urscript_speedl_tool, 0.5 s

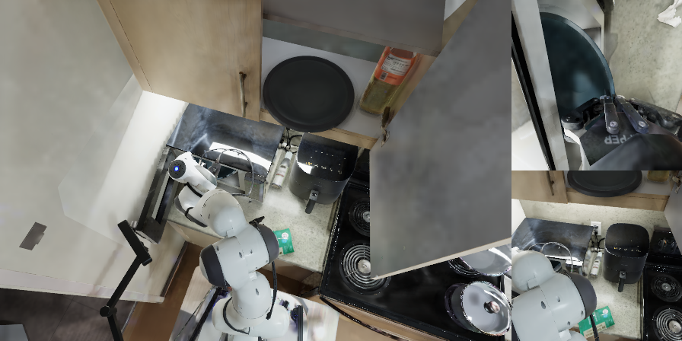R -239 1301 572, 12 94 32, -32 34 -88, 6. Camera 1474, 0 91 42, 100 0 0

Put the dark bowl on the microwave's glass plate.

speedl(in_tool([0.001, 0.002, -0.017, 0.01, 0.00, 0.00]), a=5)
rq_move(175)
